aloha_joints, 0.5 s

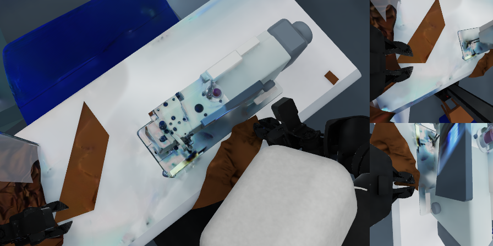R joints 53 -32 -6 -150 -56 46 -40, 216 -248 63, 53 -2 -85, -5 -100 -1, 9. L joints -4 59 -13 -87 -10 -16 -82, 338 369 55, -12 -39 -91, -95 30 0, 35. Camera 192 51 1015, 17 -12 -98, -60 -80 0
[-0.072, 1.036, -0.231, -1.512, -0.179, -0.280, -1.434, 0.38, 0.933, -0.551, -0.107, -2.615, -0.979, 0.811, -0.704, 0.10]

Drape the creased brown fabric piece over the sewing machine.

[-0.072, 1.036, -0.231, -1.512, -0.179, -0.280, -1.434, 0.37, 1.479, -0.705, -1.194, -2.793, -1.018, 0.843, 0.264, 0.00]
